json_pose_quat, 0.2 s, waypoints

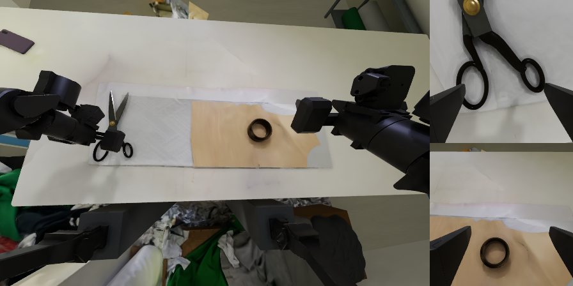R 347 -302 273, 75 3 -66, 3 -100 -2, 86. L 303 289 66, -3 -1 -100, -18 -98 1, 85. Camera 193 -45 539, 23 -7 -97, -2 -100 7
{"right": {"position": [0.347, -0.302, 0.273], "rotation": [0.014, -0.912, -0.007, -0.410], "gripper": 0.086}, "left": {"position": [0.303, 0.289, 0.066], "rotation": [0.004, 0.996, -0.093, -0.017], "gripper": 0.085}}

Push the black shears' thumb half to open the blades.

{"right": {"rotation": [0.014, -0.912, -0.008, -0.410]}, "left": {"position": [0.304, 0.289, 0.068], "rotation": [0.005, 0.996, -0.092, -0.013], "gripper": 0.086}}
